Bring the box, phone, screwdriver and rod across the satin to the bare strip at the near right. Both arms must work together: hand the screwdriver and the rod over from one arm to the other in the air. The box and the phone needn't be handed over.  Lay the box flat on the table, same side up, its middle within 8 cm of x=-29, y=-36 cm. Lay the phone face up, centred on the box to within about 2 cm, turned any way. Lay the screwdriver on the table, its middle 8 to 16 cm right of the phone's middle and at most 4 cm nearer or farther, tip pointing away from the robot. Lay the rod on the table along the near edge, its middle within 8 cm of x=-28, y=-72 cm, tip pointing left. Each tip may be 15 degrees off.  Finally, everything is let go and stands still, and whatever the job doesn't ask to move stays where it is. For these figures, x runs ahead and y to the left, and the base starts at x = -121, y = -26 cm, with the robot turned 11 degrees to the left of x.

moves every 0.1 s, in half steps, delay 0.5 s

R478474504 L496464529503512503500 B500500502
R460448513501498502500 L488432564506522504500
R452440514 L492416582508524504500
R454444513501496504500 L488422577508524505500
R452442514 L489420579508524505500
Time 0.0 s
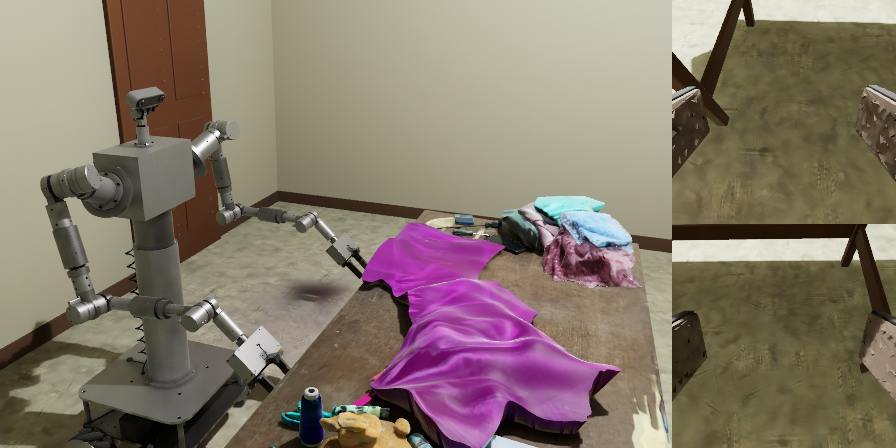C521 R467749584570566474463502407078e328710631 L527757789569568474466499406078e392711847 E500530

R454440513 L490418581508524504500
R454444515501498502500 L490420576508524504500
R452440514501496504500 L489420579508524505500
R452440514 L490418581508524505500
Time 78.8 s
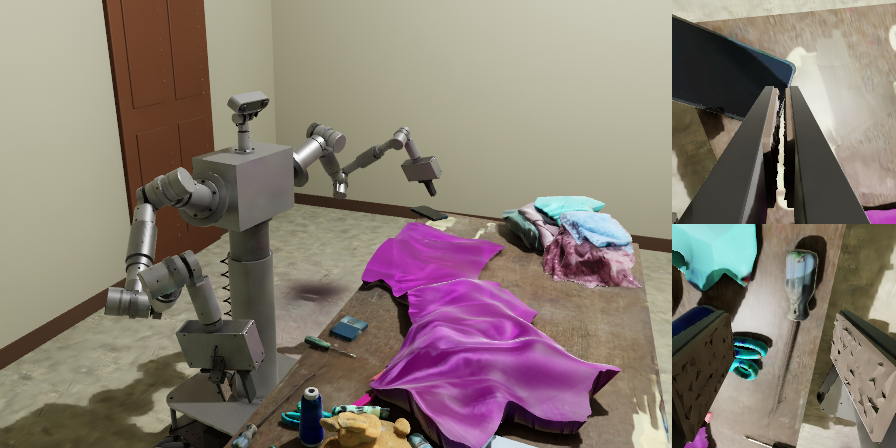C521 R453689495522597507407519531049e394667549 L600690841548586516572471437002e502680866 E500530

L494498501
hold
hold
L501504506505498501500e500496504
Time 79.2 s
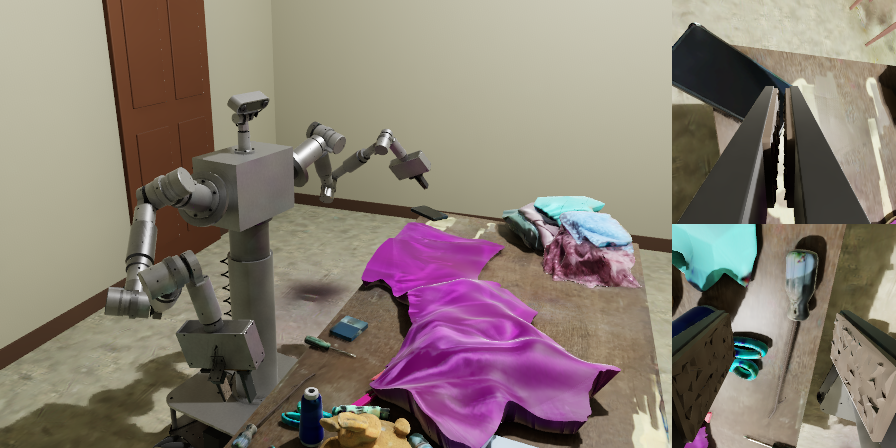C521 R453689495522597507407519531049e394667549 L592683844560575528576457451002e491684864 E500530

L505516527518496506500e502482515
L507528554533494513500e504462533
L507536582552494520500e507440547
L506534606568494524500e511422557
L499522627584496527500e513406560
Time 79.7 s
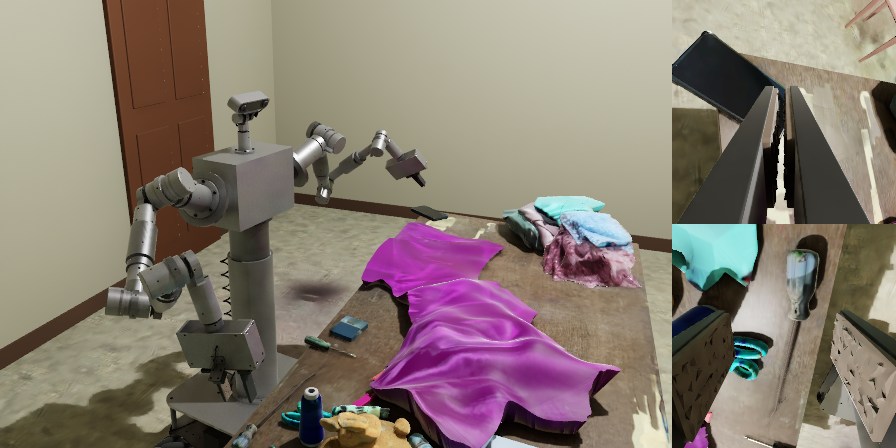C521 R453689495522597507407519531049e394667549 L590682845562572531577455454002e488684864 E500530

L495504639596500528500e516392558
L494484641608506528500e520380553
L494460632615516528500e522374545
L494442614617524532500e525372534
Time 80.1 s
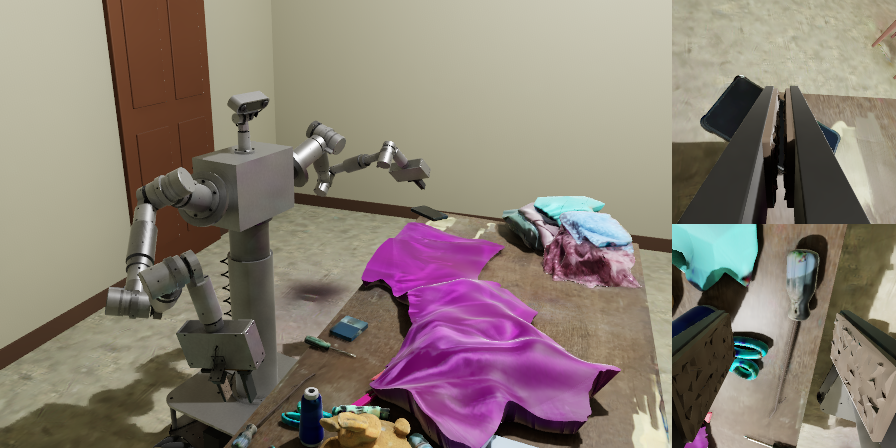C521 R453689495522597507407519531049e394667549 L592688858552566554582478448002e490675870 E500530

L497436588618532533500e532374523
L500438561613540537500e537380510
L499448540605542539500e536390502
L496464524594544539500e536406494
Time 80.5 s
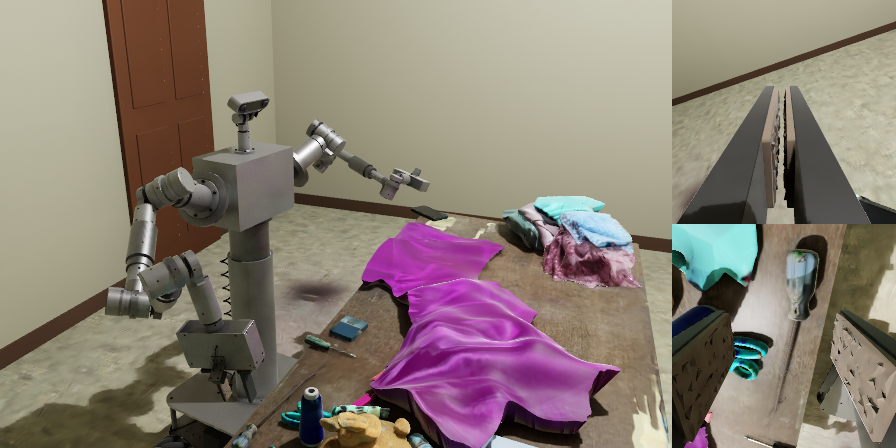C521 R453689495522597507407519531049e394667549 L591688887545520587580534451002e494653881 E500530

L491478512578542537500e534420491
L488488507563536534500e530436489
L488496503544528527500e523454491
L490500503526516517500e513474494
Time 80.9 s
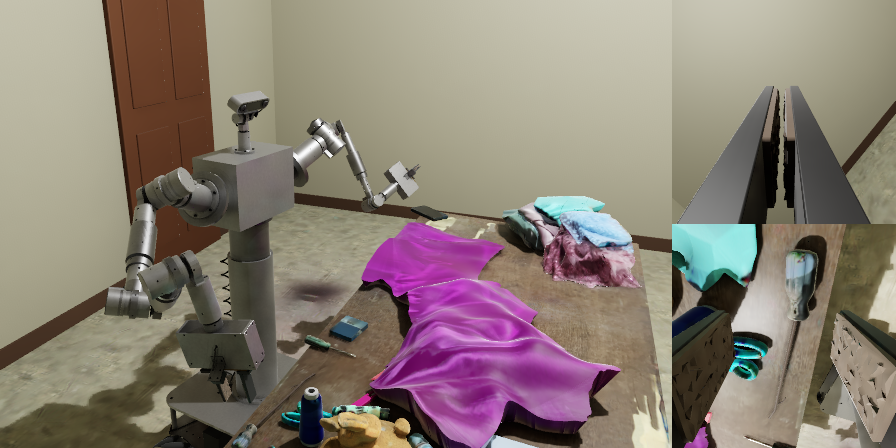C521 R453689495522597507407519531049e394667549 L591675904567465565557581485002e500628886 E500530

L497500502510506505500e505492497
hold
hold
hold
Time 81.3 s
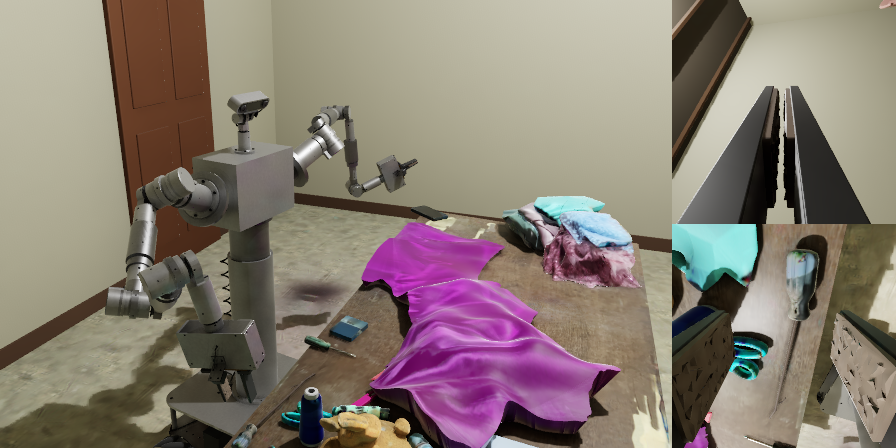C521 R453689495522597507407519531049e394667549 L589671907590461521535592520002e507612884 E500530

hold
L500508496500504500500e503506501
L499532482500520504500e505524501
L497562460499542510500e510548501
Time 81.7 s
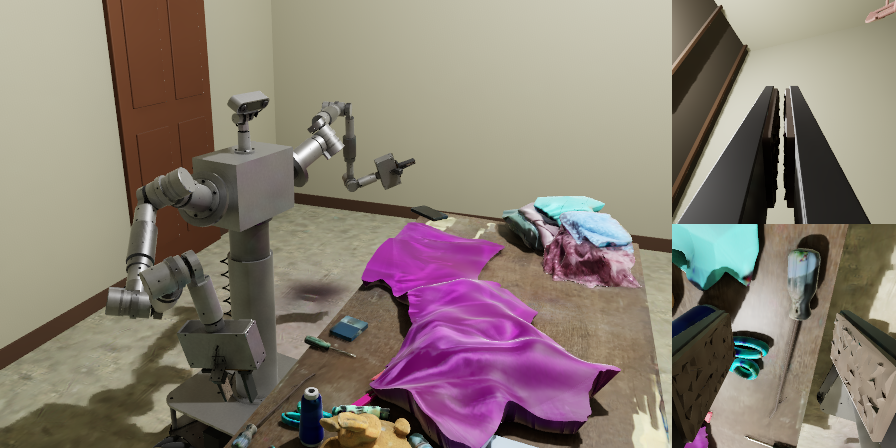C521 R453689495522597507407519531049e395667549 L587671908592464514531591526002e508610884 E500530

L492592437496558516500e516570500
L485616418494568525500e520584495
L478626406494574532500e526588489
L473626404496574535500e530586484
L469612414498566536500e530576480
L471586433501552532500e526558482
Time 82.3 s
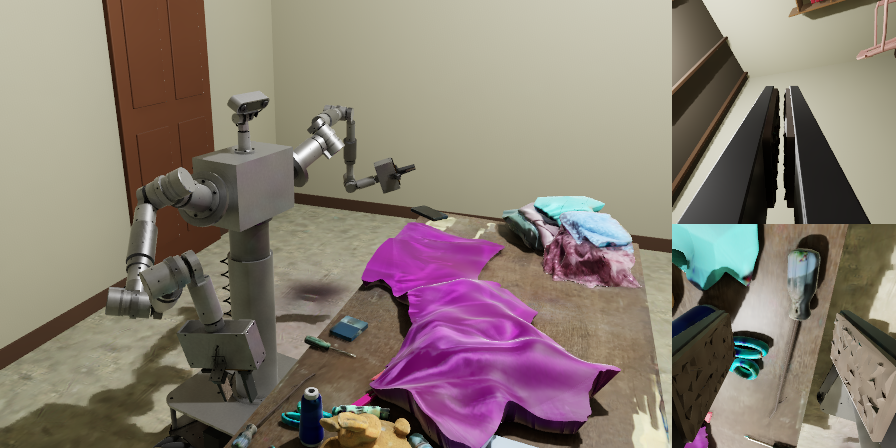C521 R453689495522597507407519531049e395667549 L587680902595470493531593518002e510617883 E500530

L483550461501532521500e516534488
L495520484500512507500e506516494
L500504496
hold
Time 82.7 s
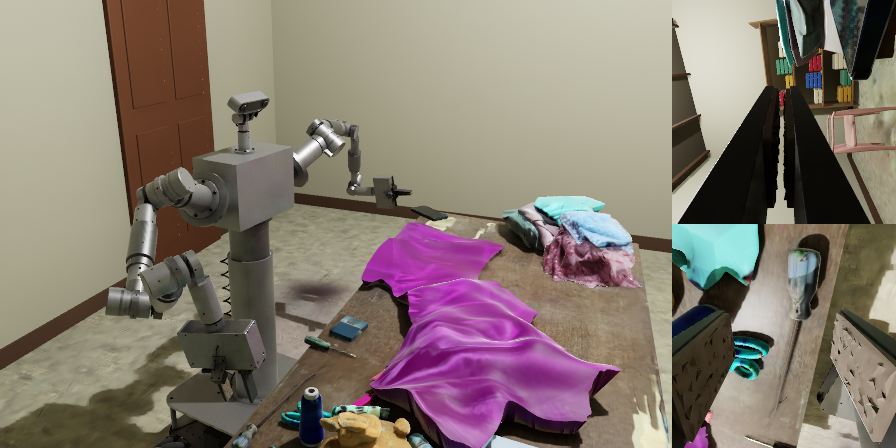C521 R453689495522597507407519531049e395667549 L582705884583491445512599502002e515633881 E500530

hold
hold
L515504482500500500536
L529510466500500500536
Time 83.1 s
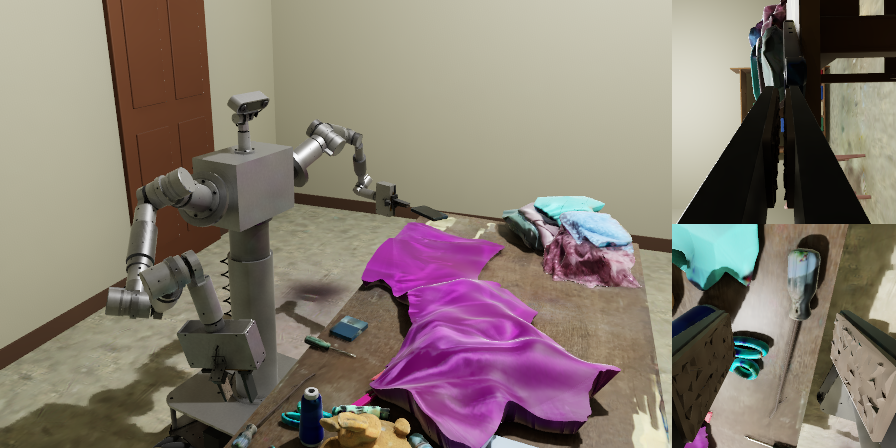C521 R453689495522597507407519531049e395667549 L579715876571501430500600501002e518640879 E500530

L529510466499500498517
L516504484
L515500486
L517500483
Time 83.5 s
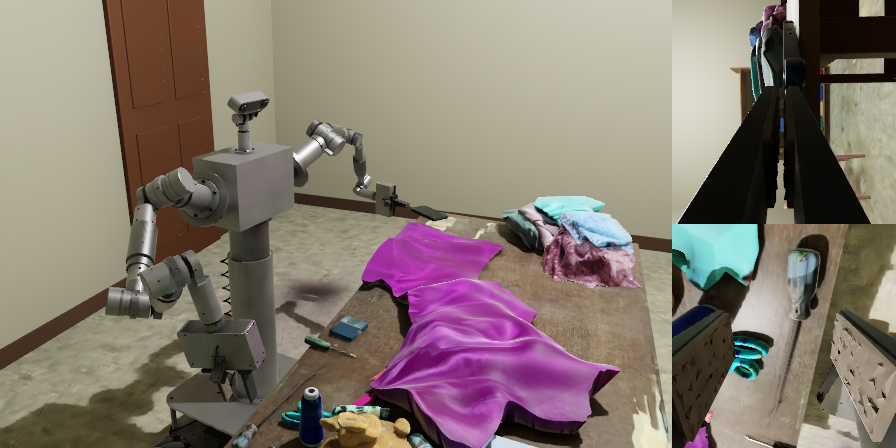C521 R453689495522597507407519531049e395667549 L579715876571500430500600501011e518640879 E500530

L516500484
L513500487
L511500491
L509500492
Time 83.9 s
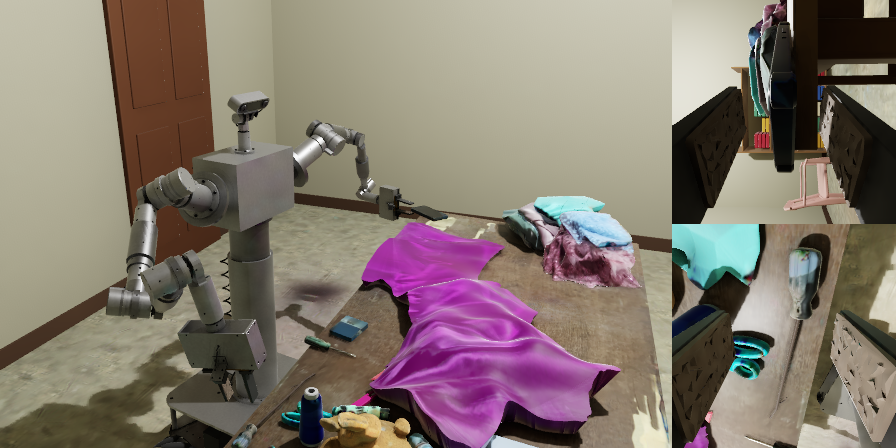C521 R454689495522597507407519531049e395667549 L583717871572500430501600500038e521640878 E500530

L508500493
L508500493
L508498490
L508498493
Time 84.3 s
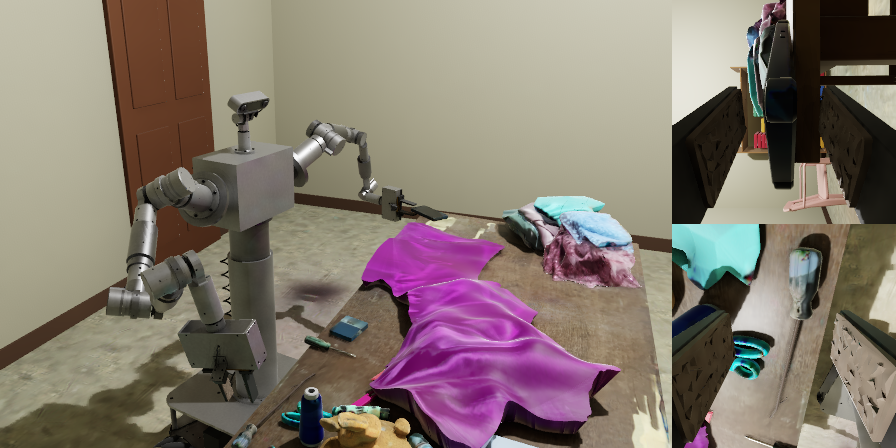C521 R454689495522597507407519531049e395667549 L586717868572500430501600500038e522639878 E500530

L503500498
hold
hold
hold
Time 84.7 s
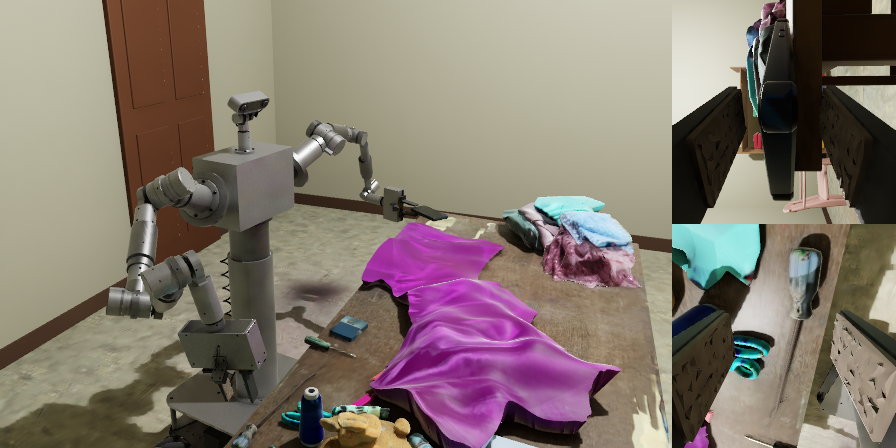C521 R454689495522597507407519531049e395667549 L587717866572500430501600500038e523638878 E500530

L500500500500500500462
L500500500500500500462
L502500499500500500481
L500500500500500500486
L500498500500500500486
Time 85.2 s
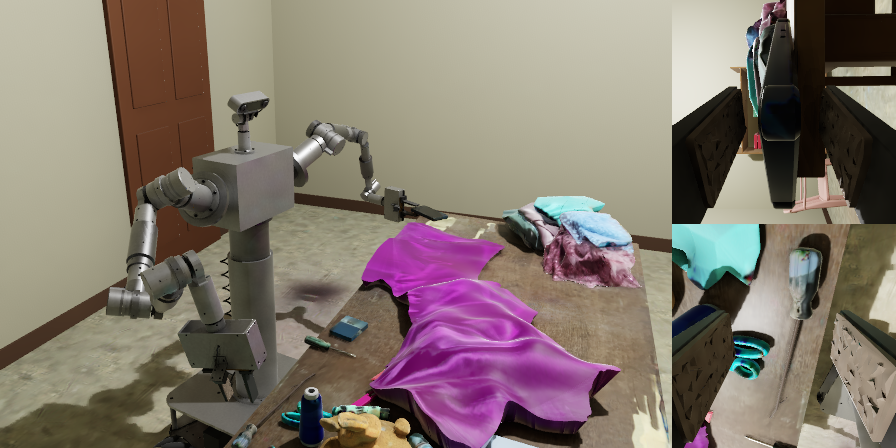C521 R454689495522597507407519531049e395667549 L588717866572500430501600500038e524638877 E500530

L500500500500500500486
hold
hold
L500454500
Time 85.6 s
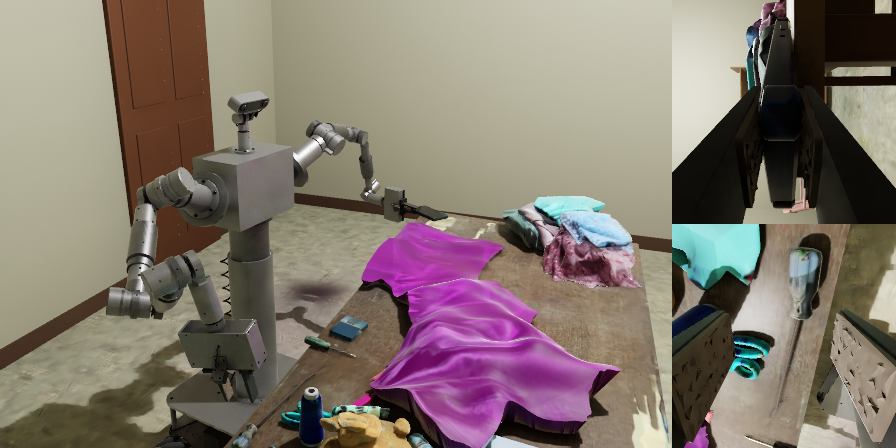C521 R454689495522597507407519531049e395667549 L588717866572500430501600500015e524636877 E500530

L500410500
L499396482
L498404466
L492420440
L489432423
L489436416
L490436417
L488438418
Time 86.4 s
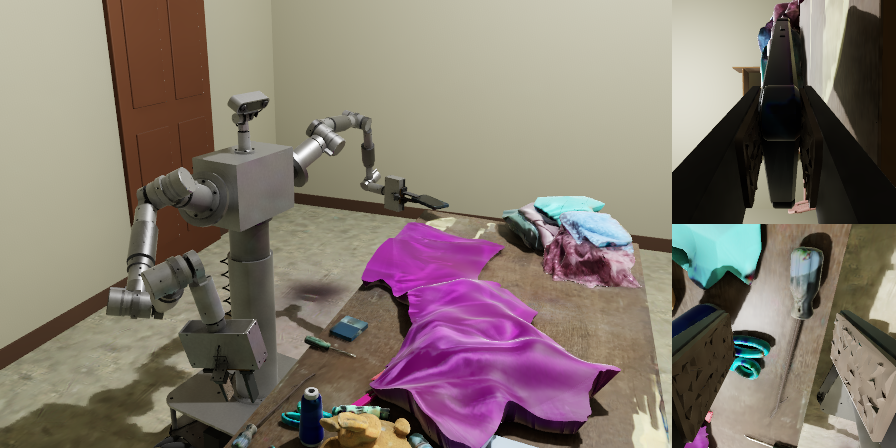C521 R454689495522597507407519531049e395667549 L588701862572500430500600500015e528620877 E500530

L489438416
L495464452
L498490489
hold
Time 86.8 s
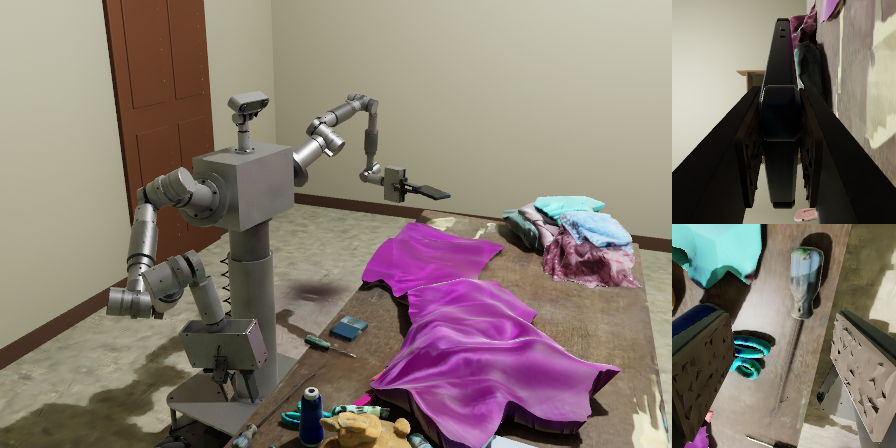C521 R454689495522597507407519531049e395667549 L586687846572500430501600500015e534602871 E500530

hold
hold
hold
L498502497e499504503
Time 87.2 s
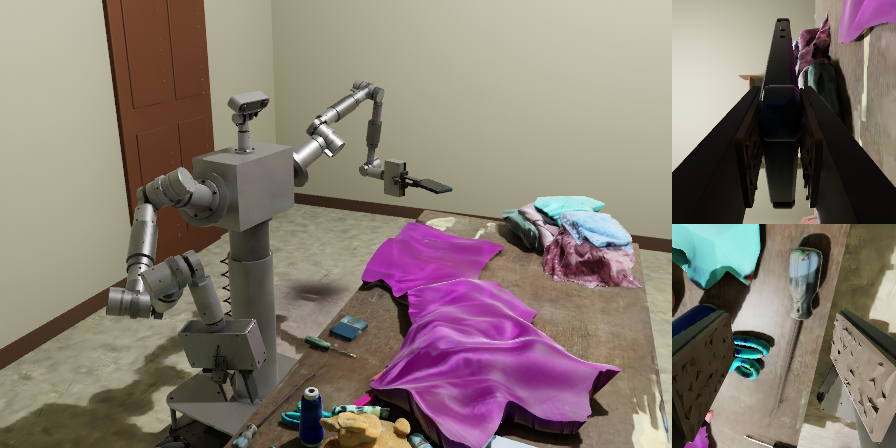C521 R453689495522597507407519531049e395667549 L585677832571500430501600500015e539590864 E500530

L491510485495496496490e496518512
L483518468489492493490e491544524
L474528450482490490490e489566532
L470532427480488486490e490590534
L465534404477486488490e495612526
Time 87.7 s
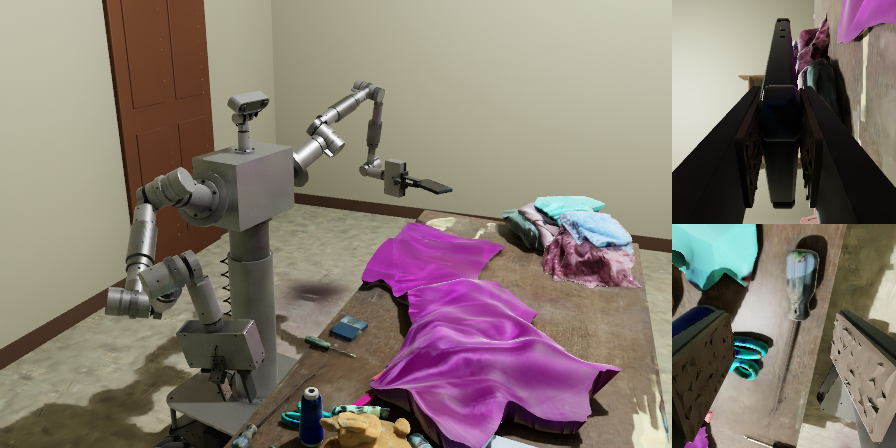C521 R453689495522597507407519531049e394667549 L585677832571500430501600501015e539591864 E500530

L459532382473486490490e502630515
L455526359472488492490e511648498
L450516343470490497490e521656476
L445498328471494501490e530658449
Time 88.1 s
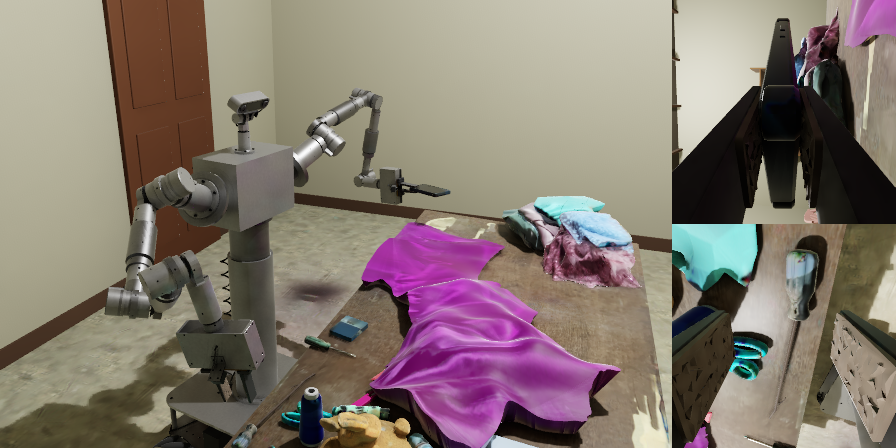C521 R453689495522597507407519531049e394667549 L580682825575490435507600494015e537602868 E500530

L438484327476498503490e537648426
L432466324477502504490e542642403
L425452333480508505490e542624386
L421444349483514506487e539602379
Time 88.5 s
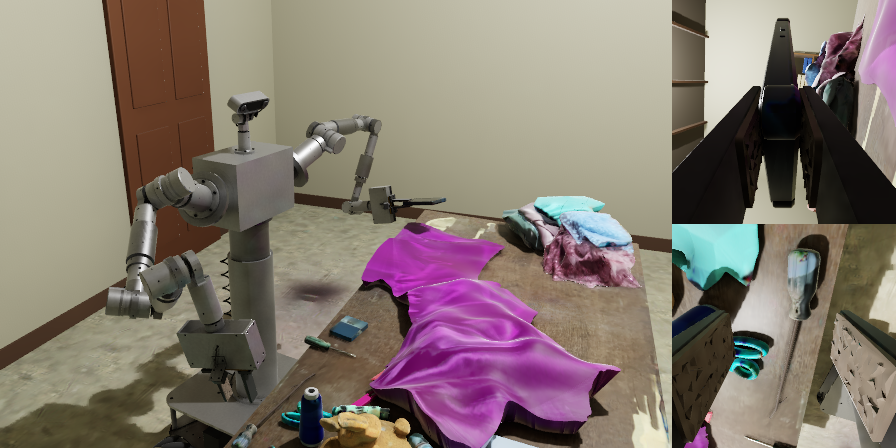C521 R453689495522597507407519531049e395667549 L571688800580474446516596478015e538628870 E500530

L425440370487516505487e536580378
L429444398493514504486e528558388
L436448417495514503486e521544399
L452460443494512501486e515526424
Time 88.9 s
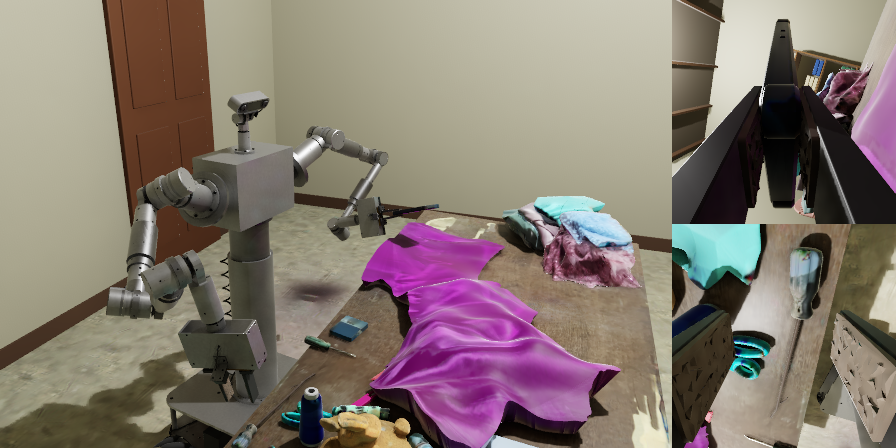C521 R454689495522597507407519531049e395667549 L557684764582468453515592463014e545658855 E500530

L472474468496508500490e508514455
L487490487e504504484
L498498497
hold
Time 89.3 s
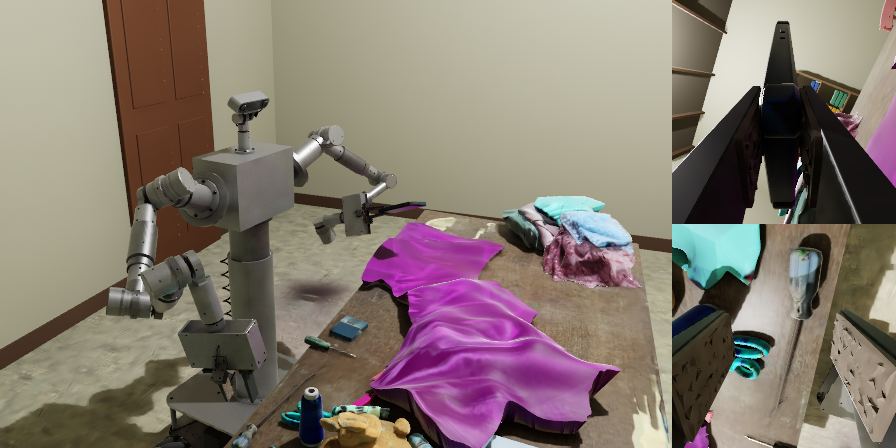C521 R454689495522597507407519531049e395667549 L542673739578467447508589456015e551675832 E500530

hold
hold
L495504491e500504496
L490516468502502496490e493514481
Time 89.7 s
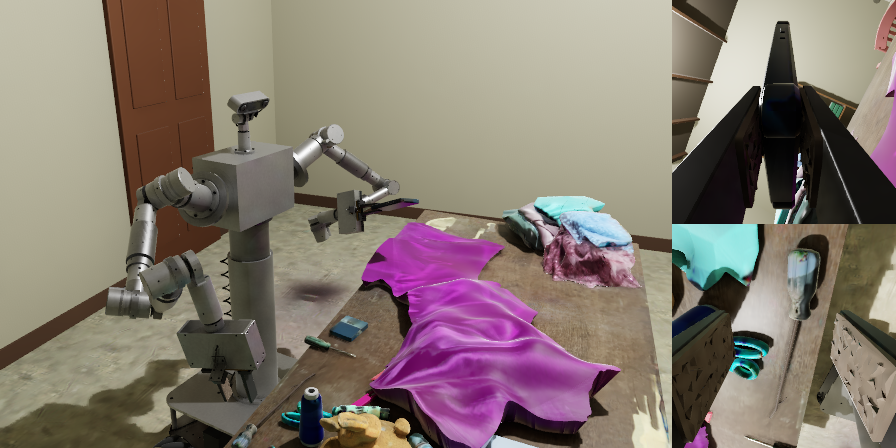C521 R453689495522597507407519531049e395667549 L537669733576466444506589454015e553678823 E500530

L481530437508506493490e489526462
L473542404509508492490e481538441
L465550376511508491490e471548422
L462556355514506489490e461552409
L459558335515506491490e450552394
L456558321516504495490e441548386
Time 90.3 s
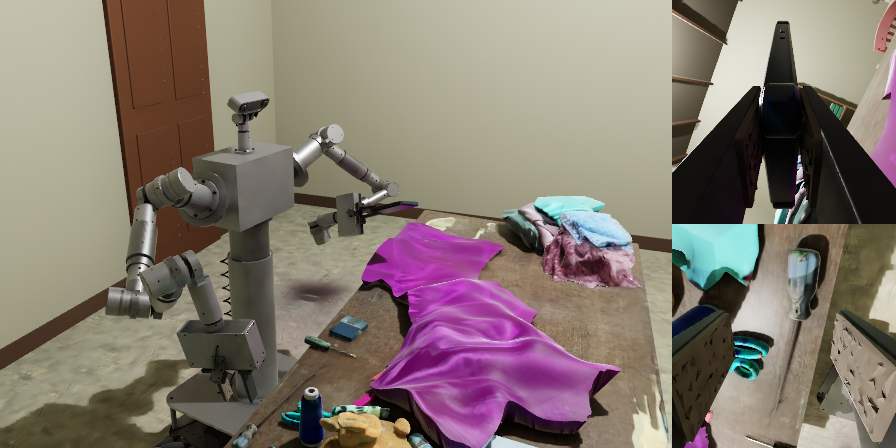C521 R453689495522597507407519531049e395667549 L536671728575466443507589455015e552681819 E500530

L454554315518504499490e431542381
L450548316519504500490e424530382
L448546321523504503490e418522386
L446544332523504507490e413512394
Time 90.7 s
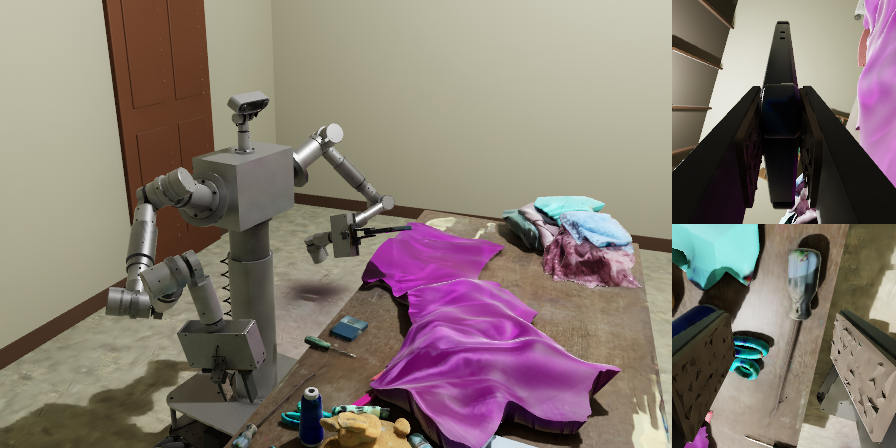C521 R453689495522597507407519531049e395667549 L529683701569467436511593464015e545690803 E500530

L443542350520504509490e412504401
L441538370521504511490e416496415
L442534392519506512490e423492430
L448528417513506511490e436490448
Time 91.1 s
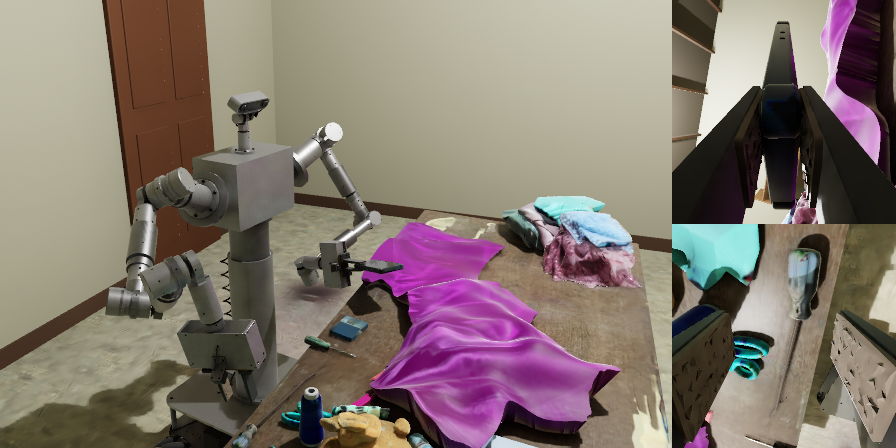C521 R453689495522597507407519531049e395667549 L519696662566476429512597479015e531698779 E500530

L459522443511504507490e451492462
L473512467508502505490e469494476
L490504487e487496489
hold
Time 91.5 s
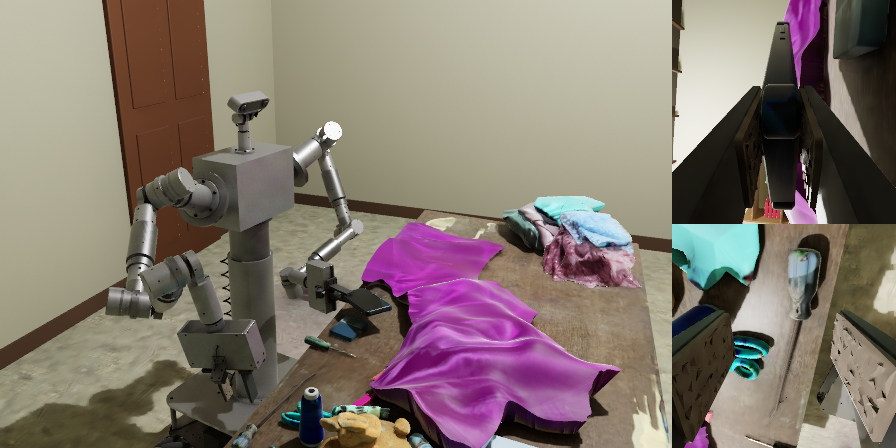C521 R453689495522597507407519531049e395667549 L508706632565492425505600494015e514699760 E500530

hold
hold
hold
L496502498
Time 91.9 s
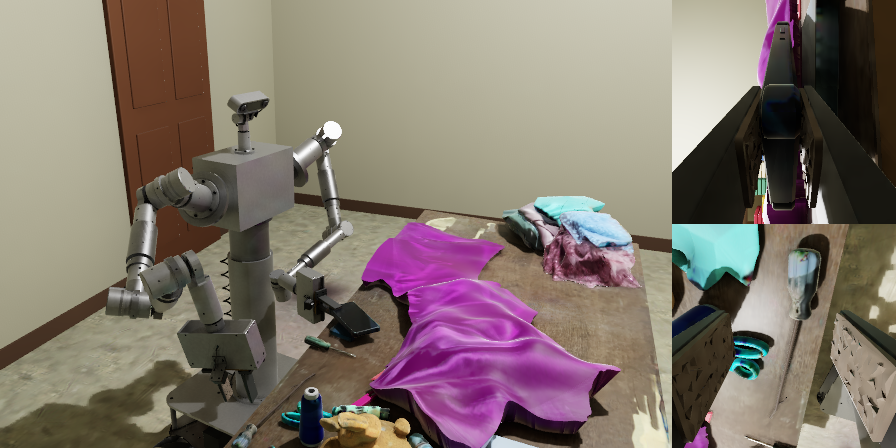C521 R453689495522597507407519531049e395667549 L502710622564501423501600501015e505698753 E500530

L493506497
L493506497
L498504497
L495506496e504490484
L492508495e505488481
L491504493
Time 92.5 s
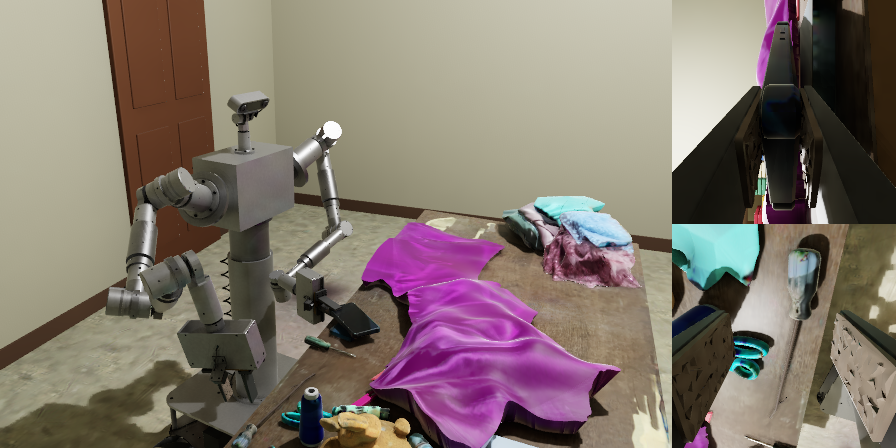C521 R453689495522597507407519531049e395667549 L501711621564501423501600502015e505698752 E500530

L496504498
L496506498
L496508498
L496506498e503490486
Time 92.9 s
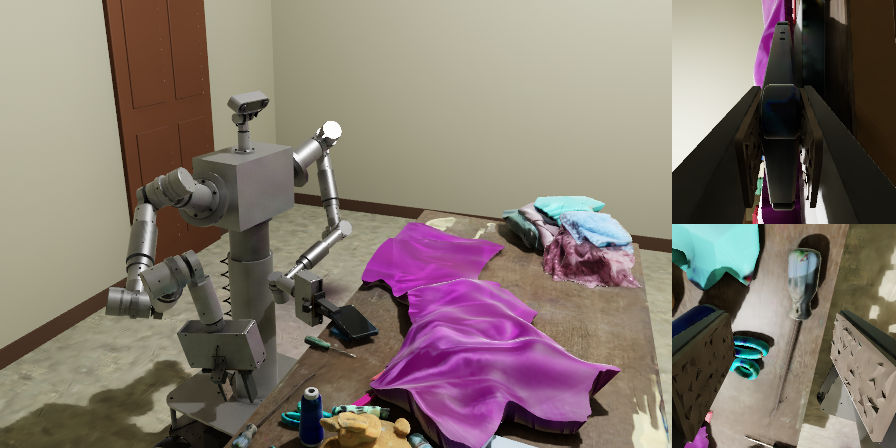C521 R453689495522597507407519531049e395667549 L500712620564501423500600502015e504697751 E500530

L499508498e508488486
L502506499
L500508500
L500510500
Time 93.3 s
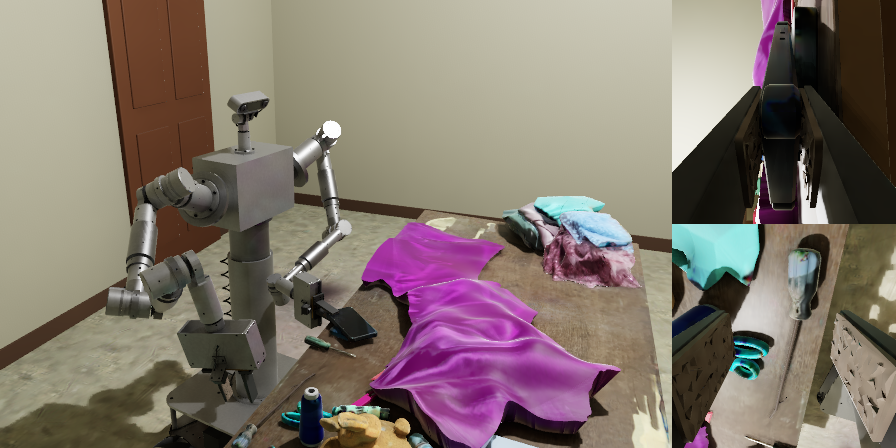C521 R453689495522597507407519531049e395667549 L500713620564501423500600501015e504696749 E500530

L500500500
L500500500
hold
hold
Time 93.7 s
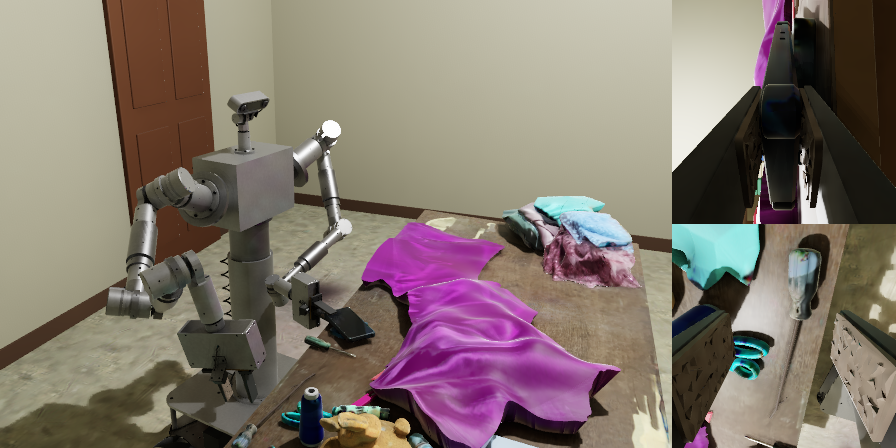C521 R453689495522597507407519531049e395667549 L498713619564500423501600500015e504694747 E500530

hold
hold
L500500500500500500514
L500500500500500500511
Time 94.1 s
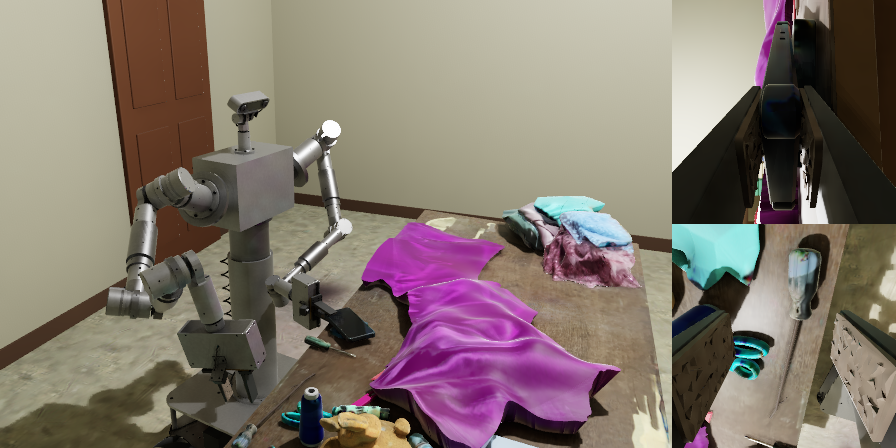C521 R453689495522597507407519531049e395667549 L498713619564499423501600500015e504694747 E500530

hold
hold
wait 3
L481498523
L466496541
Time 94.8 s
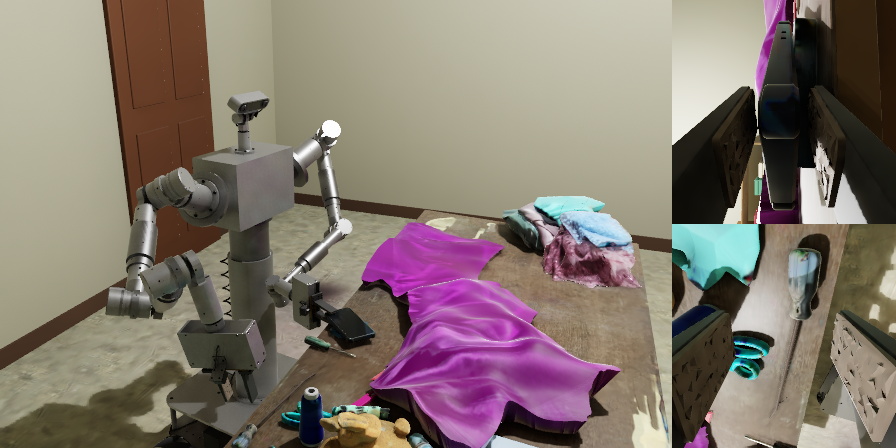C521 R453689495522597507407519531049e395667549 L499713619564499423501600500026e504694747 E500530

L466498541
L477498528
L485468521
L483434522e523492496
L489456513e518492491
L499486503
hold
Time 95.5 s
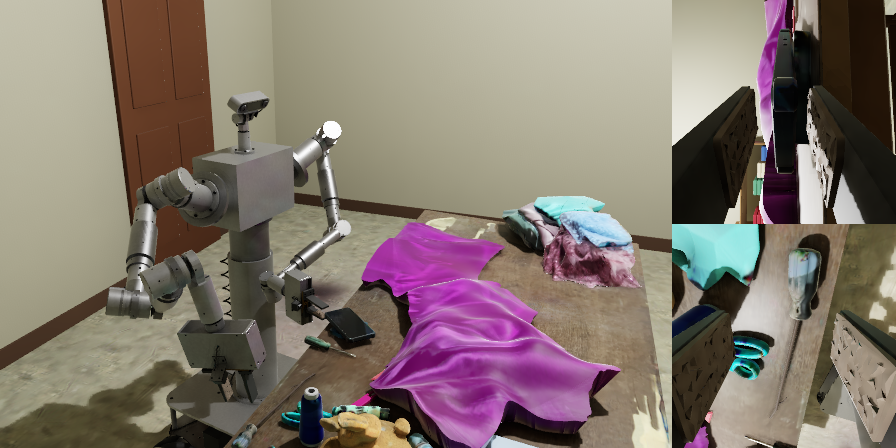C521 R453689495522597507407519531049e395667549 L492713625563500423500600500025e503696750 E500530

hold
hold
hold
hold
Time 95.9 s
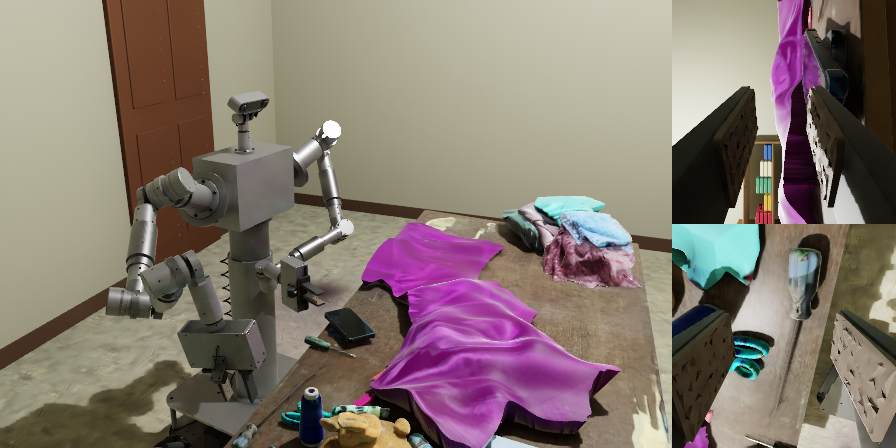C521 R453689495522597507407519531049e395667549 L489704629564499423501600500025e506696750 E500530

hold
hold
hold
hold
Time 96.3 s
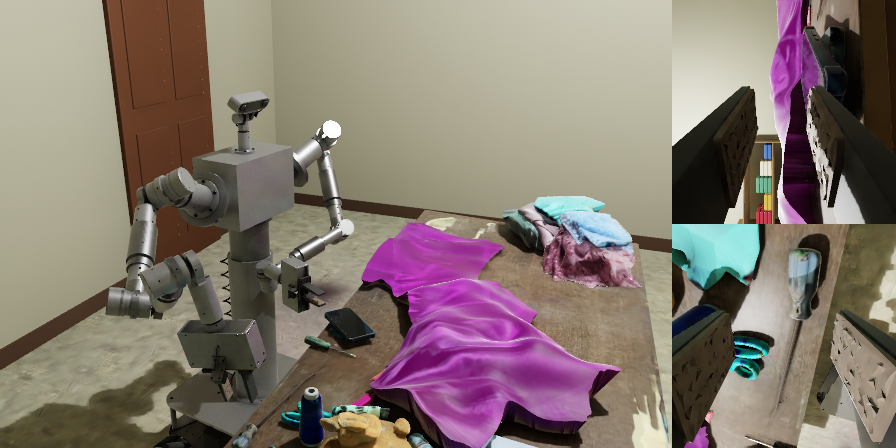C521 R453689495522597507407519531049e395667549 L490705629564499423501600500025e506696750 E500530

hold
hold
hold
hold
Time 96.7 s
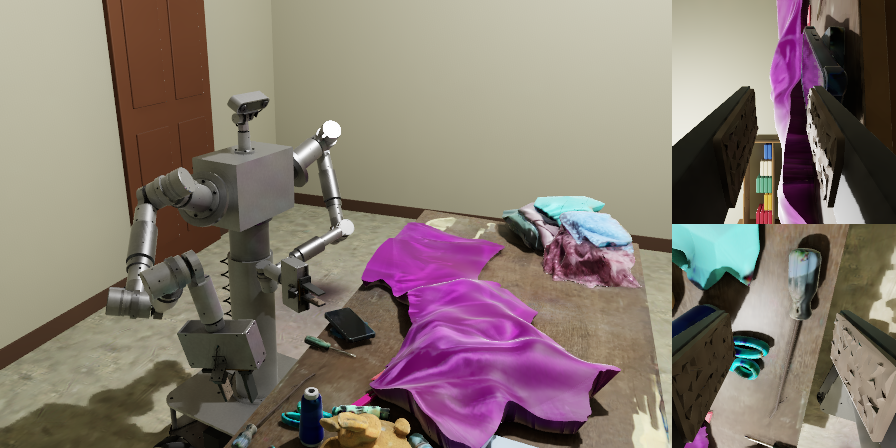C521 R453689495522597507407519531049e395667549 L490705629564499423501600500025e506696750 E500530

hold
